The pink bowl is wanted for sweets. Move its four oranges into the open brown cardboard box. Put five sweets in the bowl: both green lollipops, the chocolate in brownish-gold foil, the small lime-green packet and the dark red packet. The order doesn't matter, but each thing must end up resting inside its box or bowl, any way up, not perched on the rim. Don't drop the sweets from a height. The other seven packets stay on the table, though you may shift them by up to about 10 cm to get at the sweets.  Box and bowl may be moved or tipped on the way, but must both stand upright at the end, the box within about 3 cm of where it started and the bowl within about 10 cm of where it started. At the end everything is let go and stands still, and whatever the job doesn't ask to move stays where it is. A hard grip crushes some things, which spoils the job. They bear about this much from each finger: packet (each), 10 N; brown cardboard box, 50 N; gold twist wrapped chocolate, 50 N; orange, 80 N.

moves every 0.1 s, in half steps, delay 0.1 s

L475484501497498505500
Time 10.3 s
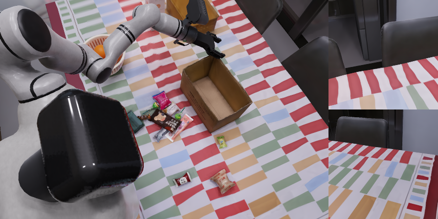C567 R578671201555557561573503431062e490628182 L554668385581557510511502401062e451628338

L449466504497496510500
L432470511498494517500
L425482512495492520500
L425484512496492521500e467490530
L450490511498494513500e472490524
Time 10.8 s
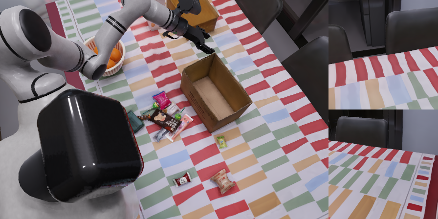C567 R578671201555557561573503431062e490628182 L541662386574567511515499401062e447627341

L449500513498496513500
L435506510496494516500
L425506512495492520500
L448504510497494514500
L450506511498494513500
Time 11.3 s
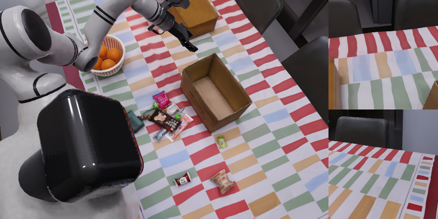C567 R578671201555557561573503431062e490628182 L526662388563576512521498402062e441625346

L435512510496492516500
L422514513495492520500
L448508510496494512500
L451508509496494512500
L438512507494494517500
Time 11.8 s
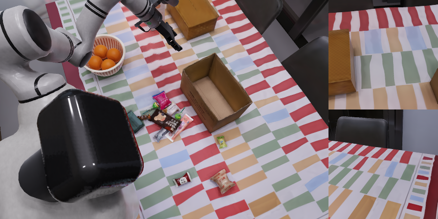C567 R578671201555557561573503431062e490628182 L512665389553584512527497404062e437623348

L425512512495492520500
L448506510498494513500
L449508508498494513500
L437510509496492516500
L425512512495490520500
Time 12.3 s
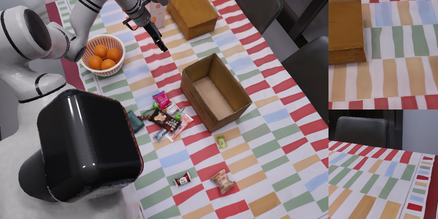C567 R578671201555557561573503431062e490628182 L497667391540591511532498405062e434621351

L448508510496494513500
L448508510496494513500
L435510510495494515500
L423512511495492520500
L449508508497494514500
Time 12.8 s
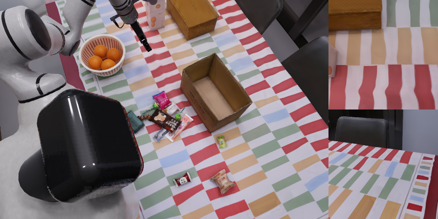C567 R578671201555557561573503431062e490628182 L481670393526596509538498408062e430618354

L450510506496494513500
L436514508495492515500e470480512
L423516511495492520500e464476513
L448508510498494513500
L451510509498494513500
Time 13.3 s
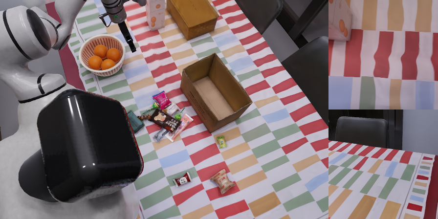C567 R578671201555557561573503431062e490628182 L466673395512599506544500410062e424614356

L438518507494492517500
L433520509494492517500
L450514506498494513500
L460514504499496511500
L467514504498498508500e481486506
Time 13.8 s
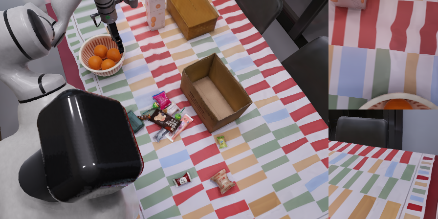C567 R578671201555557561573503431062e490628182 L453677396500600503548503412062e422613357

L470512505497498505500e479484505
L474506507498496504500
L480506504
L484506501500500504500
L484506501
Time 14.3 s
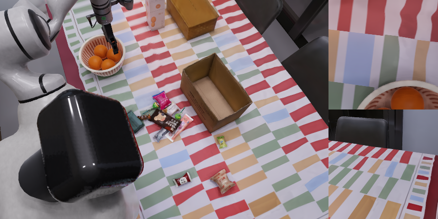C567 R578671201555557561573503431062e490628182 L447680397496600501550503413062e419611357

L486506502498498504500
L483506503
L489504504
L495502502
hold
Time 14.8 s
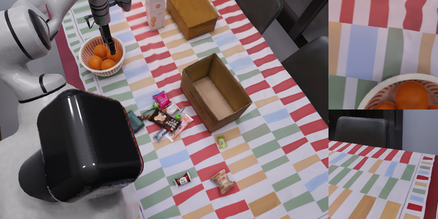C567 R578671201555557561573503431062e490628182 L444681397494600500550504414062e418611357

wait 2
L502518505499504497500
L504536509499506493500
L504548506500506491500
L504550502499504493500
L503544499
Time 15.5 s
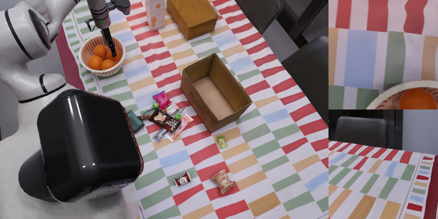C567 R578671201555557561573503431062e490628182 L445688399498600501547502412062e418612356

L504530500
L504522500
L504520500
L503520499
L504518500
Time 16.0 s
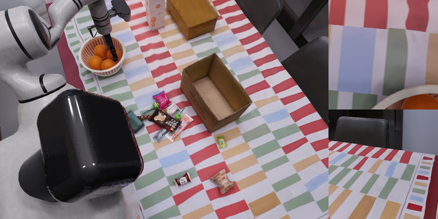C567 R578671201555557561573503431062e490628182 L445695399499600500547501412062e418614354

L503516499
L503514499
L503514499
L503512499
L504506500
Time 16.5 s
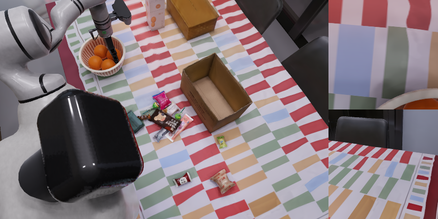C567 R578671201555557561573503431062e490628182 L445699399499600500547501412062e419615354

L504502500
hold
hold
hold
L503500499499502497460
L500500500499502497460
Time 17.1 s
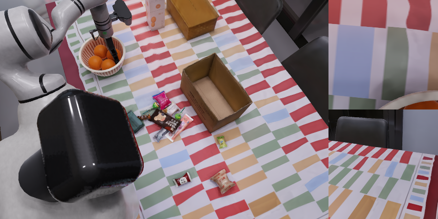C567 R578671201555557561573503431062e490628182 L445700399499600500546501411061e420615354

L500500500500500500460
L500500500500500500460
L500500500500500500460
L501470498
L502440496
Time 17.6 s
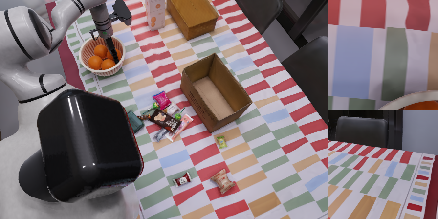C567 R578671201555557561573503431062e490628182 L445699399500600500546500411059e419615354

L513412493
L525400486501500498490
L555410476503502495490
L574426468
L578452465500502496490
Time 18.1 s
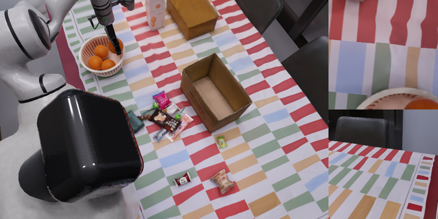C567 R578671201555557561573503431062e490628182 L454678394502600501547500412059e419611357

L570468472
L565478472502502496490
L545484482e509488513
L543488481e508484515
L552482481501498498490
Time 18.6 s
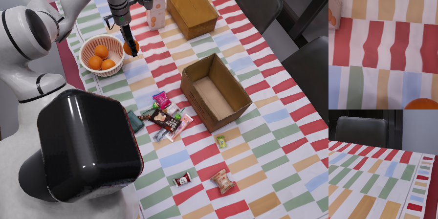C567 R578671201555557561573503431062e490628182 L469671387504600501547499411059e427611360

L571478475503502495490
L547486481
L545488482e520484514
L554486478501498498490e527480518
L570478477503502495490
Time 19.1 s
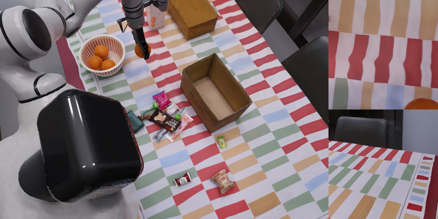C567 R578671201555557561573503431062e490628182 L482668381506600502547499412059e435609363

L546484485
L547486481502502496490
L556486477e534480513
L571482470500502496490e544474515
L547482487
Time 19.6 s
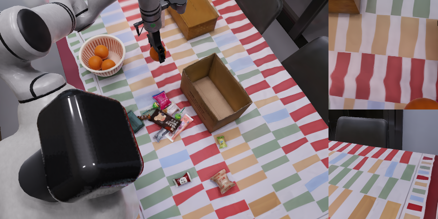C567 R578671201555557561573503431062e490628182 L496664375508600503547498412059e444606365

L546484485
L555484476501498498490
L571480470503502495490e550476503
L546488480e528476507
L548484484502500496490
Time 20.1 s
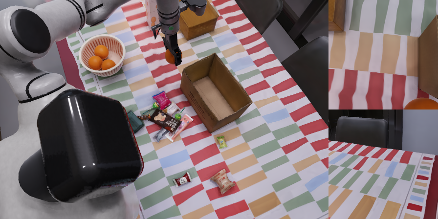C567 R578671201555557561573503431062e490628182 L509661370511599503547498412059e455602366

L556486481502498496490
L571484470
L547490479
L549498478502502496490
L556508477e536488487
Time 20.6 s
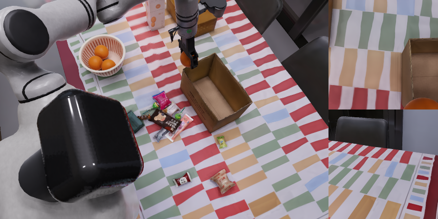C567 R578671201555557561573503431062e490628182 L522658365513599504547498412059e465598364

L571510466501500494490e546488480
L548504479
L538520481
L543538481501500498490
L555546471
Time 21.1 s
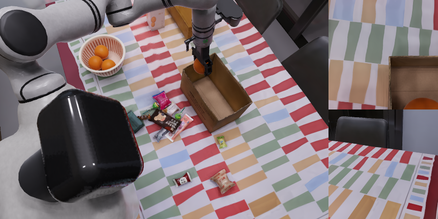C567 R578671201555557561573503431062e490628182 L534663360515599505548497412059e473598360

L535528479
L527534482502502496490
L529554487
L530566481500500496490
L521540486
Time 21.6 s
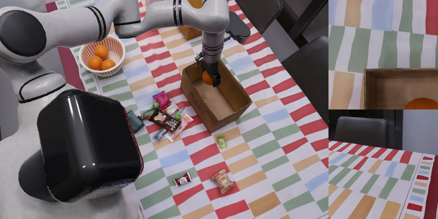C567 R578671201555557561573503431062e490628182 L543674355517598506547497412059e478601353

L518544487
L521558490
L524558483
L521542484
L517532488
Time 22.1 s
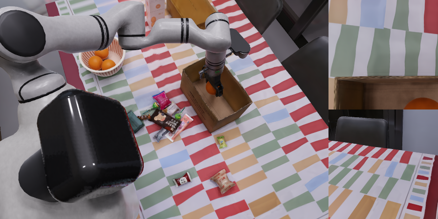C567 R578671201555557561573503431062e490628182 L548687352518598506547496412059e481605347

L514528489
L513524491
L513520493
L509516496
L509512496
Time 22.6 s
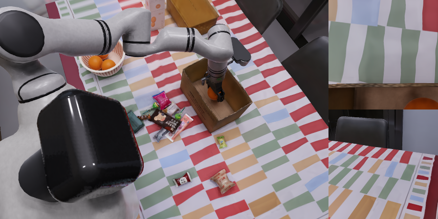C567 R578671201555557561573503431062e490628182 L551694351518598506547496412059e484605343

L508512497
L509512496
L508510493
L507506495
L504502496
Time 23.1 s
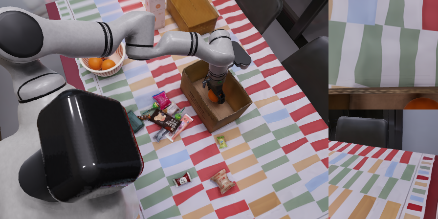C567 R578671201555557561573503431062e490628182 L552698350518598506547497412059e486605340

L504498497
hold
hold
hold
L503498499501500498514
hold
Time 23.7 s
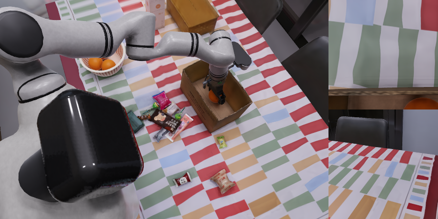C567 R578671201555557561573503431062e490628182 L553697349519598506547496412059e486605340

L496502503
L496502503
L497502501
hold
L487478504
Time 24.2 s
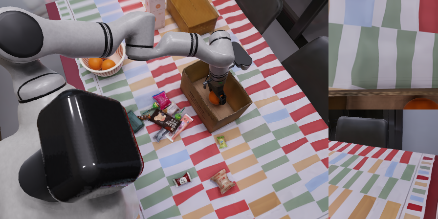C567 R578671201555557561573503431062e490628182 L553697349520598506547496412062e485605341

L474452507
L461426516499500502500
L453410519
L447402521498498504500
L442404522497500505500
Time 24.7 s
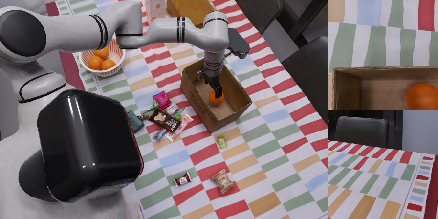C567 R578671201555557561573503431062e490628182 L544681350518598505546496411062e477605350

L429416525
L419428529498500504500
L418456530
L428476529498500504500
L428486524
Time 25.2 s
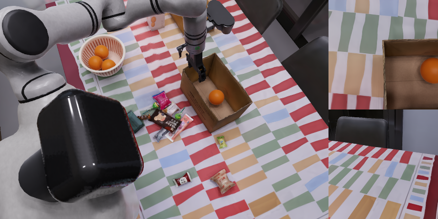C567 R578671201555557561573503431062e490628182 L526664356515599503546496411062e467602361

L456490516
L456502516
L445506517497500501500
L428510527497500505500
L456506516
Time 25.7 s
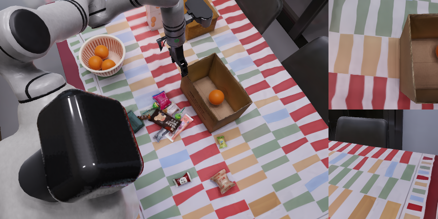C567 R578671201555557561573503431062e490628182 L512663361513599501546495411062e455603365

L457506514
L445508517497500501500e436492515
L428512527e426488514
L455506518
L456506516499500502500
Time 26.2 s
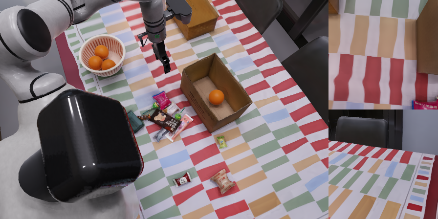C567 R578671201555557561573503431062e490628182 L498666366511599500546495411062e441602368

L446508518
L429512525498500504500
L455508513
L457508514
L446508518
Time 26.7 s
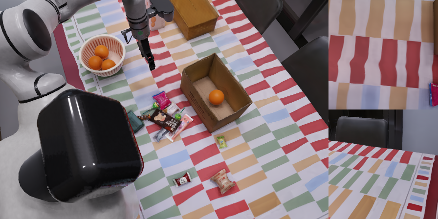C567 R578671201555557561573503431062e490628182 L485668370509600499545495411062e429602367

L428512524498498504500
L457508514
L459508515
L446508518497502501500
L428512522
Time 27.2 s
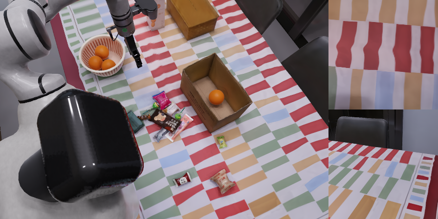C567 R578671201555557561573503431062e490628182 L472670375508600498544495411062e417601364

L457506514
L455508513499498502500
L448510519
L430512523498498504500
L457508514
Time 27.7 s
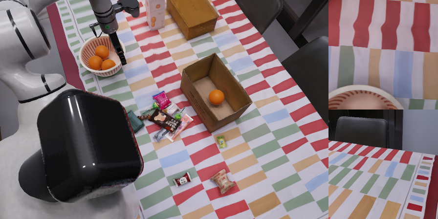C567 R578671201555557561573503431062e490628182 L457673379506600497544494410062e407598360

L457508514
L446512518497502501500
L429516521
L462508514
L459510511499498502500
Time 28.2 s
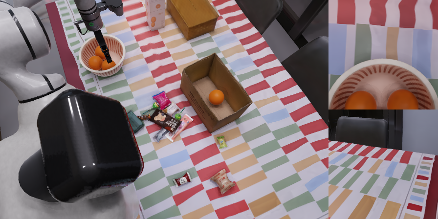C567 R578671201555557561573503431062e490628182 L443676384504600495544494410062e400596355

L450516515
L440518517
L458512513499498502500
L470510507
L474510507
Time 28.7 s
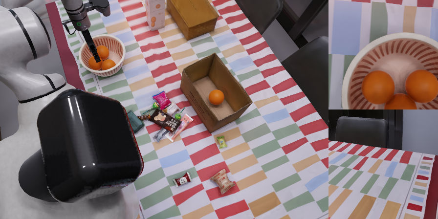C567 R578671201555557561573503431062e490628182 L432680387502600494544494411062e396595352

L475510505
L482510504
L487508504
L489506504
L491504504498500499500
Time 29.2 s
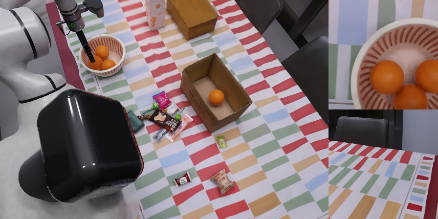C567 R578671201555557561573503431062e490628182 L426682388502600494544494410062e394595351

L491504504
L493504505
L498502504
hold
hold
